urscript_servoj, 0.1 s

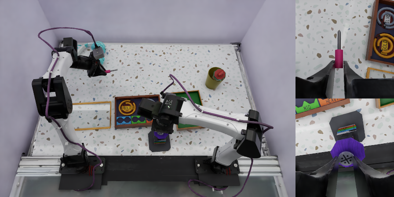R joints 69 89 80 -75 18 78, 121 -44 160, 31 -2 -95, -17 -99 -3, 29. L joints 7 114 93 -55 58 72, 429 227 145, 23 -83 -51, -96 -27 2, 14. Camera -170 24 964, 48 -1 -88, 0 -100 1
servoj([1.1984, 1.5610, 1.4025, -1.3095, 0.3112, 1.3558]) # right
rq_move(170) # right
servoj([0.1152, 1.9882, 1.6286, -0.9533, 1.0162, 1.2556]) # left
rq_move(215) # left

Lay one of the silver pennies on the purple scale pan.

servoj([1.2040, 1.5675, 1.3871, -1.3056, 0.3360, 1.3595]) # right
rq_move(254) # right
rq_move(255) # left
